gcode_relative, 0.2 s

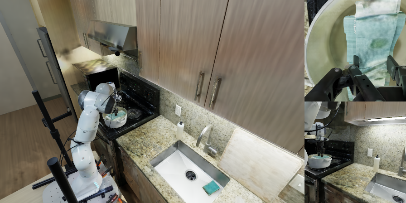R 427 415 183, -1 -1 -100, -3 100 -1, 47. Camera -61 -755 1108, 54 64 -54, 77 -64 0

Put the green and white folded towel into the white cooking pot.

G91 G1 X-0.3 Y-0.4 Z1.1 A0.1 B-0.1 C0.0 S61.6
